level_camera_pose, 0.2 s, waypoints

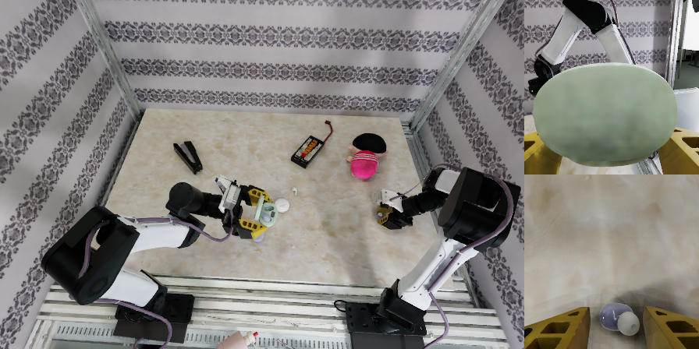R 395 824 408, -55 83 10, 19 1 98, 34. L 11 580 290, 96 -12 -25, -25 1 -97, 58. Camera 837, 0 82 57, 100 -1 0
R599706352445583510519501598034 L503645323596488475475501403058

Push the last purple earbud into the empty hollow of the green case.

L503645323596488475475501403051
